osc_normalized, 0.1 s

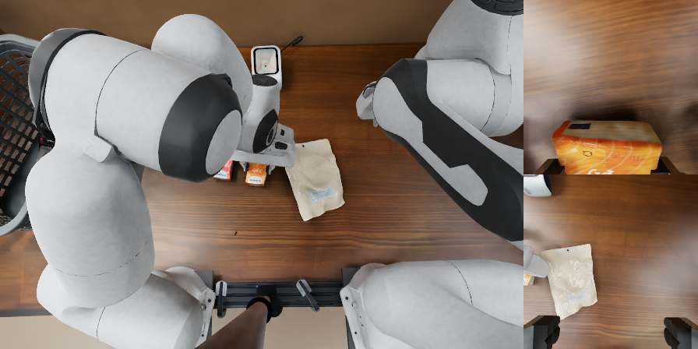R 323 -242 321, -3 0 -100, 2 -100 -1, 78. L 334 47 24, -41 6 -91, -15 -99 0, 48. Camera 23 29 896, 32 1 -95, -2 -100 -1

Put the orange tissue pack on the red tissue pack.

[0.000, 0.000, 0.000, 0.000, 0.000, 0.000, -1.00, 0.001, 0.006, 0.000, 0.000, 0.000, 0.000, -0.09]
